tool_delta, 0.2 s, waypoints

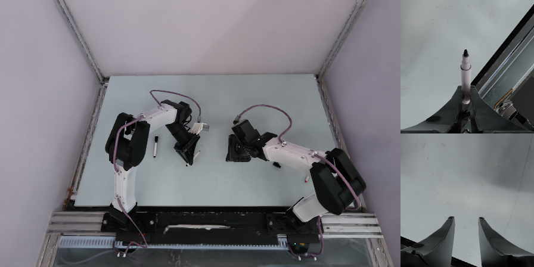R 97 900 421, -32 87 38, 94 32 8, 31. L -68 900 411, 49 77 -41, 60 -64 -49, 8. Camera 974, -3 86 51, 100 3 0

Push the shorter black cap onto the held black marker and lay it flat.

R496586477486479447501 L500500500500500500492
